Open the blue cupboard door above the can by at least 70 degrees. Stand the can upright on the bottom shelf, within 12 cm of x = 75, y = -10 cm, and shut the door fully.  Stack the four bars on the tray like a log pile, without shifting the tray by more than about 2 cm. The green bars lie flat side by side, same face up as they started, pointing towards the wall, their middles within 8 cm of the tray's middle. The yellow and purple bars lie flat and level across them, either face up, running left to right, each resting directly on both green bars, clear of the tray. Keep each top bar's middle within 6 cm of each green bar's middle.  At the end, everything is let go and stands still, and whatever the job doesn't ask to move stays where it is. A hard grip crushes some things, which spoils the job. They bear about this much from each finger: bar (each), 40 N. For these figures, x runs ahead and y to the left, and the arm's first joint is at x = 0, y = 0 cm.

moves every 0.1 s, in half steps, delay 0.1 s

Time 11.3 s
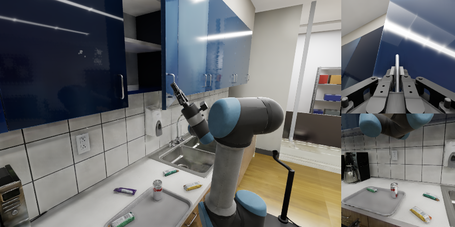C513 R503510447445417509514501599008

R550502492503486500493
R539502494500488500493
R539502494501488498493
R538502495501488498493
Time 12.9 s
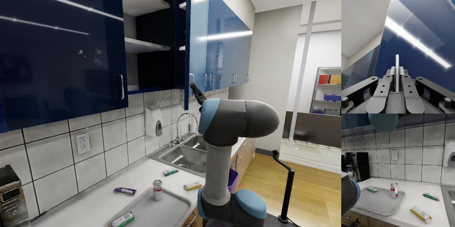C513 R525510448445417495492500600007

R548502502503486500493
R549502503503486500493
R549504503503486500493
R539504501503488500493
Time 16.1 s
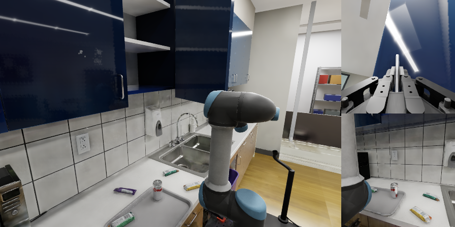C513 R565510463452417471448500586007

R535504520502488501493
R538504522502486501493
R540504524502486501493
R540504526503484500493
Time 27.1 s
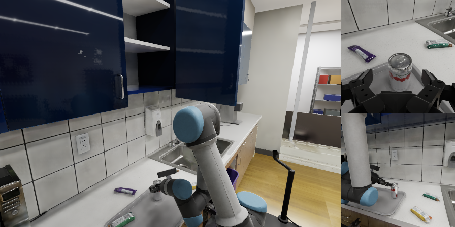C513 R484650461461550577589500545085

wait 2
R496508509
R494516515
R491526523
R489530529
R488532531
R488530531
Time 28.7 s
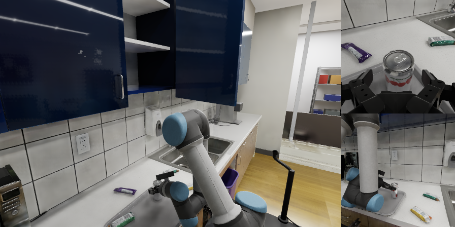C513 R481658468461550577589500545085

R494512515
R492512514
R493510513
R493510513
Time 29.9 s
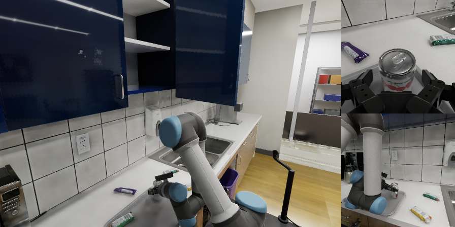C513 R480662472461550577589500545085

R495504506
R497504508
R497504508
R497504508
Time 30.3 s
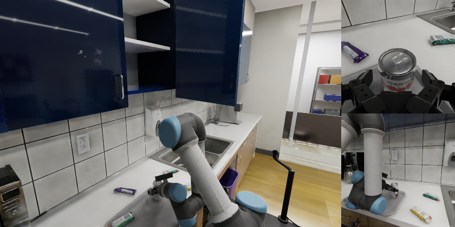C513 R480663472461550577589500545085

R496504505
R496502505
R496502505
R496502505500500500460
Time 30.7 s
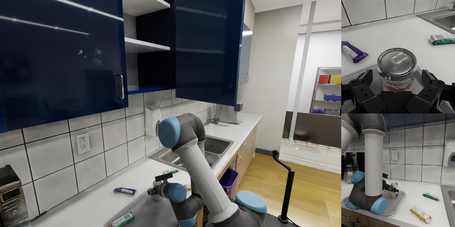C513 R479663473461550577589500545085

R498500503500500500460
R498500503500500500460
hold
R499500502500500500460
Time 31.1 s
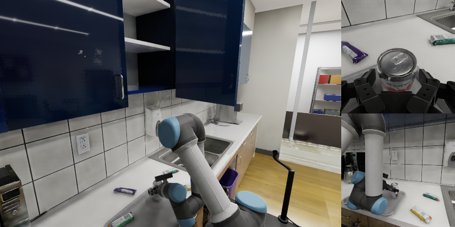C513 R479663473461550577589500545068

R499500502500500500460
R500500500500500500460
R500500500500500500460
R500500500500500500460
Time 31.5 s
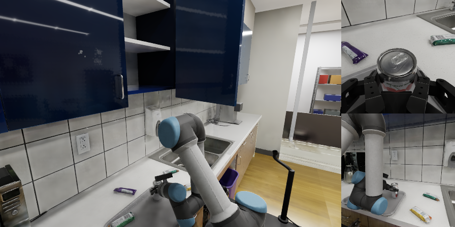C513 R479663473461550577589500545054

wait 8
R500470500
R500440500
R500394500
R501358498
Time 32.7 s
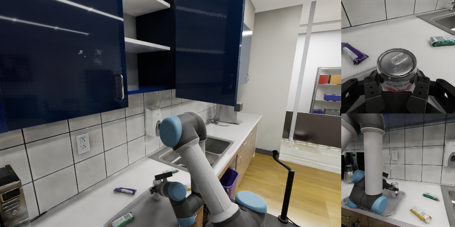C513 R479661473461550577589500545054

R503332500
R504316498
R504356498
R507352497502496501490
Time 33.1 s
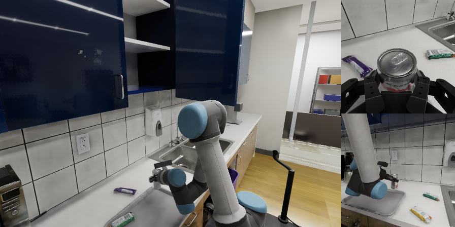C513 R479643474461550577589500545054

R506348499
R506332499502494501490
R506318502502494501490
R506354499
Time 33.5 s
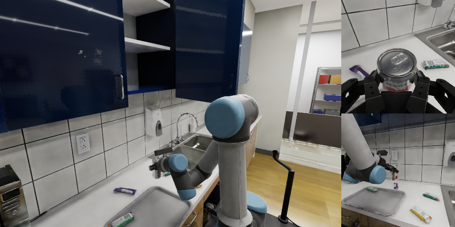C513 R479625474460550577589500546054

R506350499
R506344499503496502490
R504330501
R506314502503494502490
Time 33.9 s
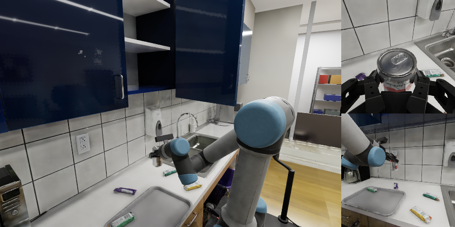C513 R480607474459550576588500548054

R506352499
R506348499
R506344499502496501490
R506330499502496501490
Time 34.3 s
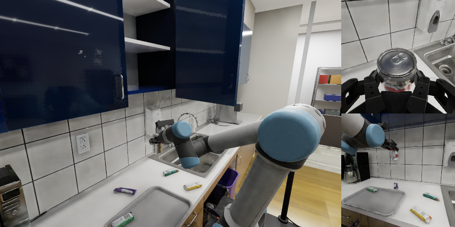C513 R480588474457550575587500550054

R507316500502494501490
R506354499
R506348499
R506344499503496502490
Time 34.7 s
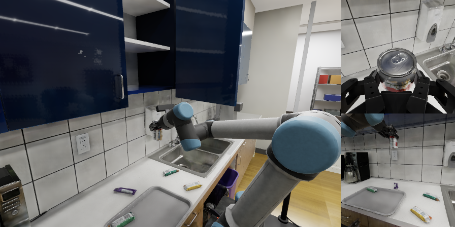C513 R480569474455549575586500551054

R506328499503496502490
R506314499503494502490
R506354499
R507350497
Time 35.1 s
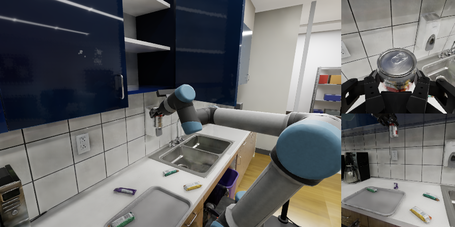C513 R481550475454549574585500553054

R507344497502496501490
R507328497502496501490
R508316499502494501490
R506356499
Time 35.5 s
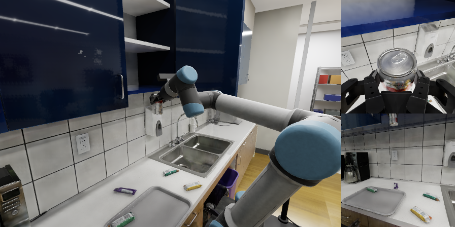C513 R481532475452548573584500554054

R506352499
R506348499502496501490
R504348501
R504352501502496501490
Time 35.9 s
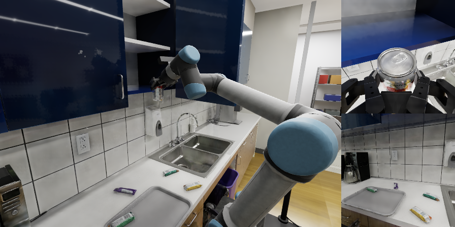C513 R482514475451548573583500556054

R504388501
R503426500
R503456500
R501478498
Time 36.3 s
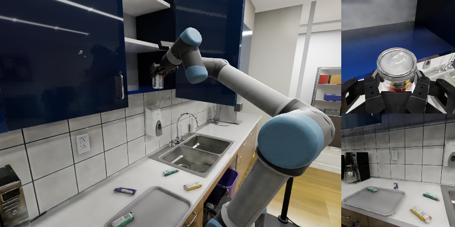C513 R482500475450548572582500557054

R501488498
R501492498
R501496498
hold
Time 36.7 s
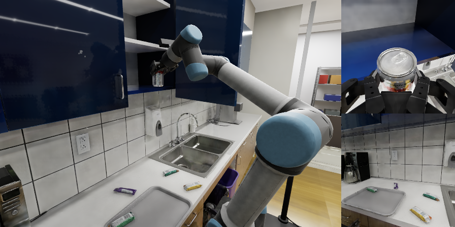C513 R482498475450548572582500557054

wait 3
R487496518
R454490561503500502490
R408486624506500505490
R364488683508500506490
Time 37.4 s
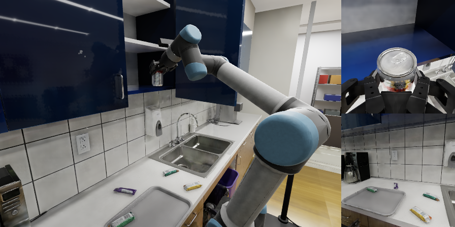C513 R480497477449547572582500557054

R335500722510500507490
R366504682508500506490
R371516676508500506490
R399520640505500504490
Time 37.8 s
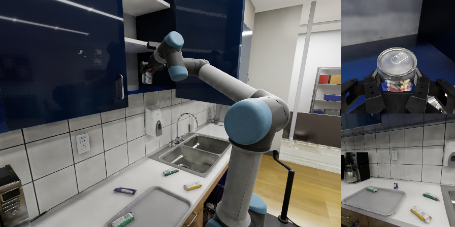C513 R464496500448543574582500557054

R429518599
R454514563
R475508534
R487504518
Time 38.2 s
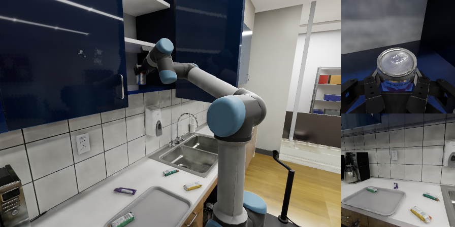C513 R454498513448541575582500557054

R494502508
R496502505
hold
hold
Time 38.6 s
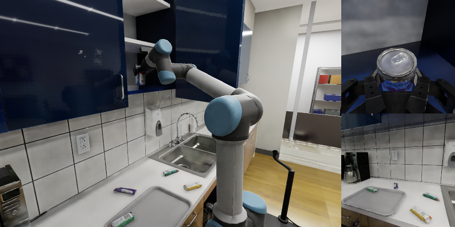C513 R453498515448541575582500557054

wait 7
R502510497494500495490
R501518498485500489490
R501522498482500487490
R500522500484500488490
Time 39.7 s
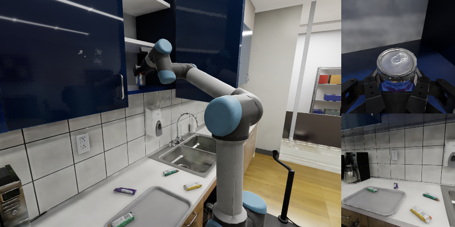C513 R453499515448544574582500557054

R499522502489500492490
R499518502494500495531
R498514503497500498531
R498508503498500499531
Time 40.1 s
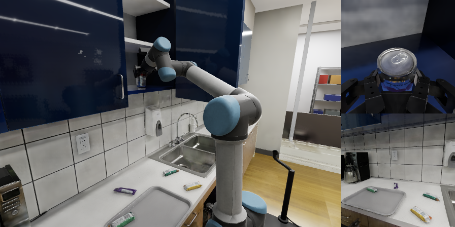C513 R453501514450549571582500557054

R498506503498500499531
R501506498498500499530
R505504494498500499515
R507504490
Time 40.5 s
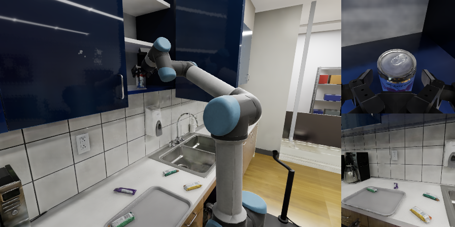C513 R453502514450550571582500557084

R508502489
R509500487
R509500487
R508500489
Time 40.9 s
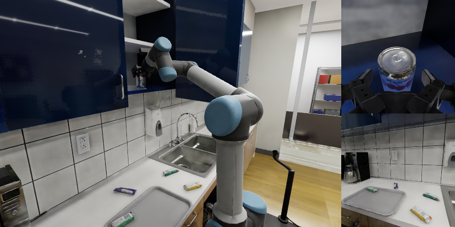C513 R454502513450550571582500557085

R507500487
R505500489
R505502489
R504502491
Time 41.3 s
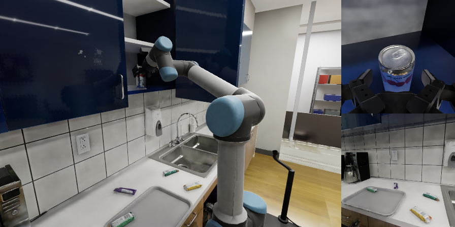C513 R455502512450550571582500557085

R504502491
R504500491
R504500491
R504500491
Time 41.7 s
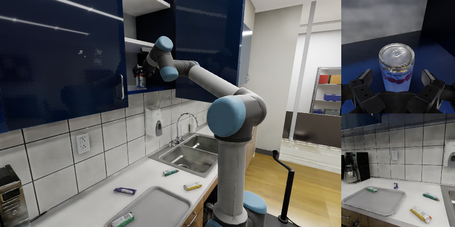C513 R456502511450550571582500557085

R503502492
R503502492
R503502492
R504500491
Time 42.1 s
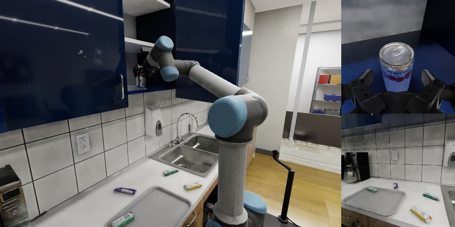C513 R457502510450550571582500557085

R504500491
R503500492
R501502496
hold
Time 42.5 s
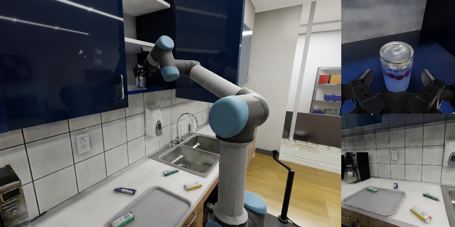C513 R457501509450550571582500557085

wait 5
R502500494502500501500
R508504479509504501500
R520510455516510502500
R535518427526516504500
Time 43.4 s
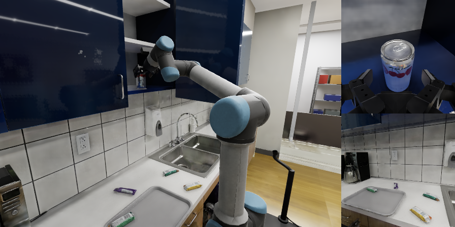C513 R457502508451550571582499557085

R555528397534522507500
R578538371538528512500
R602548352542532518500
R625560341541534522500
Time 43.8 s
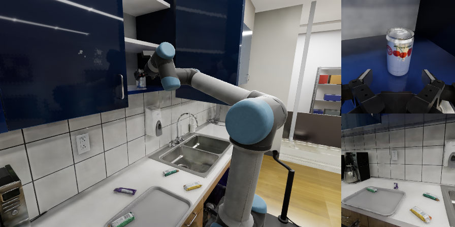C513 R463505497456539581587495550085

R642568341538534525500
R646572352534530525500
R637568372528526523500
R609556403520520520500
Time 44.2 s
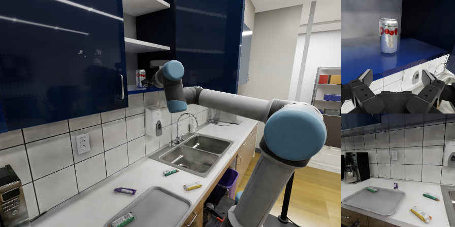C513 R478513478465521591593496536085

R574538438512514514500
R544522463507508507500
R523512482504504505500
R511506491
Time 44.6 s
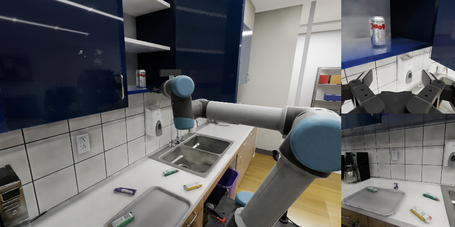C513 R489518469471513595595499530085

R505502496
hold
hold
hold
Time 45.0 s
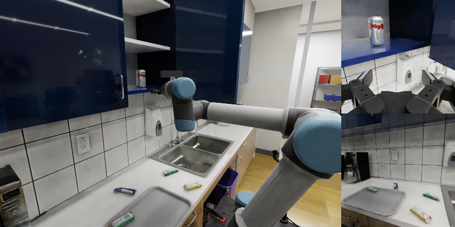C513 R490519468471512595596500529085

hold
R500504510
R507518532502504501500
R519540566503510502500
R539564607506516505500
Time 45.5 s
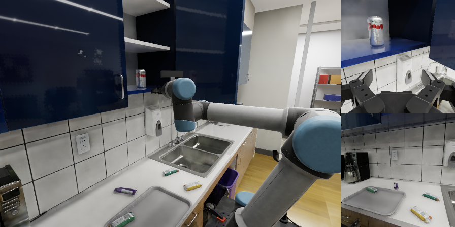C513 R490519469471512595596501529085

R565590643509522504500
R595610669513528507500
R629626684515532506500
R611600644512526504500
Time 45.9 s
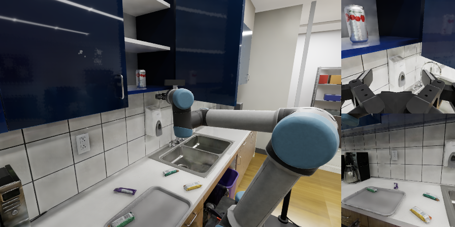C513 R497529484479508597598502521085

R636606640515528503500
R659608629517530500500
R686614622518534498500
R705616606520536497500
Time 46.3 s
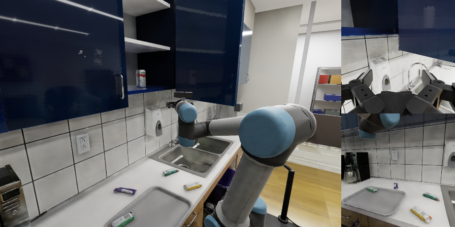C513 R513541502491501600600503509085

R707608582521534495500
R693594557519532494500
R664578536516526492500
R621556520512520494500
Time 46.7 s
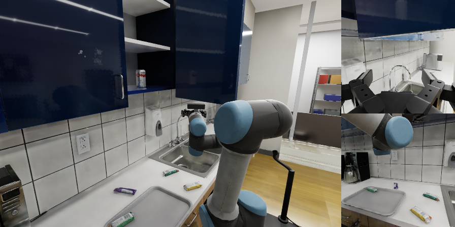C513 R537554513505492600600502495085

R579538510506512495500
R545522506504508498500
R524514505
R512508504
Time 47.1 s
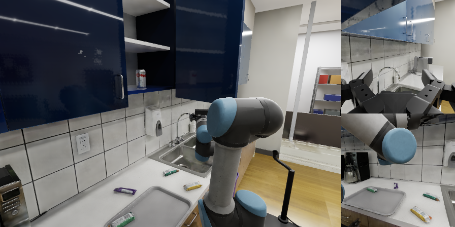C513 R548559514511488599599500489085

R506506505
R505504504
R502504504
hold
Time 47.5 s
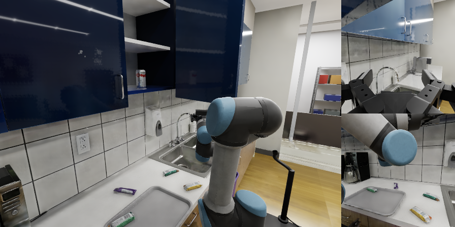C513 R549560515512487598599501488085

hold
hold
hold
hold
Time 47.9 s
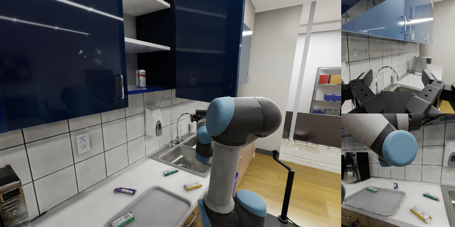C513 R549560515512488598599500488085

hold
R498486499507494500460
R498476499514490501460
R496458499528482503460
R496448499536476504490
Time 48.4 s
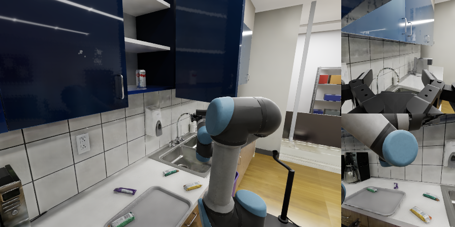C513 R549559515510485598599501490080

R494438498544470504460
R494434498546468504460
R494430498548466505460
R494430498550466506460
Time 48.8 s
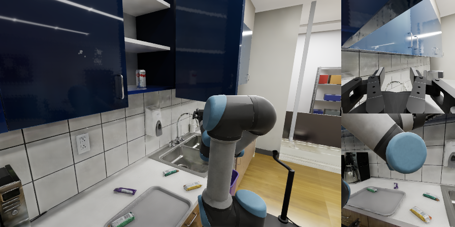C513 R549552515500469595600503501042

R495428496551466505461
R495428496551466505473
R494428495551466505488
R494430495551466505495
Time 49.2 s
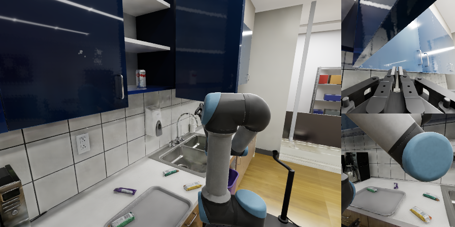C513 R548543515488450586599504516004

R495436496546468504500
R495444496541472505500
R487460491529478504500
R480474483519484501499
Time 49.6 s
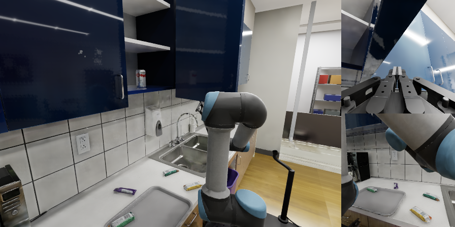C513 R547535514479434572596502530001

R473486476510488500499
R468492472506490499499
R463496469503490500499
R461496465502490501499
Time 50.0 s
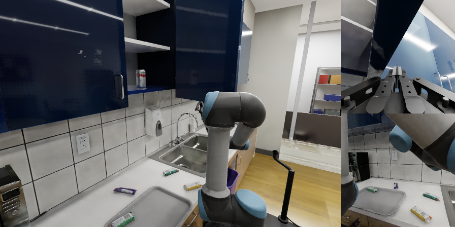C513 R545533512475430567594500535001

R461496462502490501499
R467496467502492501499
R466496468502492501499
R462498470500492500499
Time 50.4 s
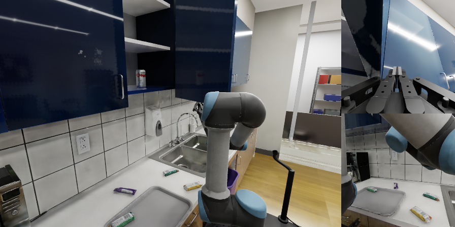C513 R540533509473430566592500538001

R459498471500490500499
R458498470500490500499
R456498468500490500499
R456498468500490500499
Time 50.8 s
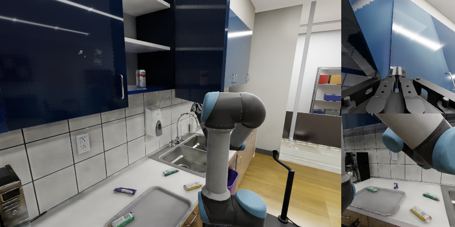C513 R536533506471430565591500541001

R458498470500490500499
R455498473502490501499
R454498474502488501499
R452498478502488501499
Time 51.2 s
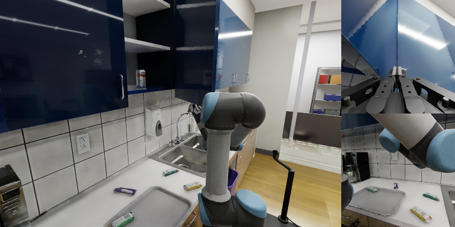C513 R531533503468430564589500545001

R451498479500488500499
R451498482500490500499
R451498482500490500499
R453498483500490500499
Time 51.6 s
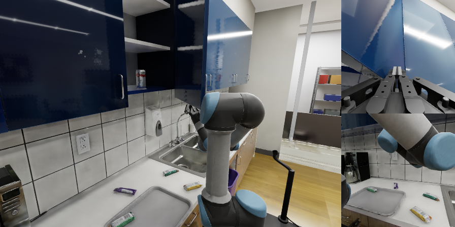C513 R525533500465430562587500549001

R453498486500490500499
R451498489500490500499
R450498491500488500499
R449498493500488500499
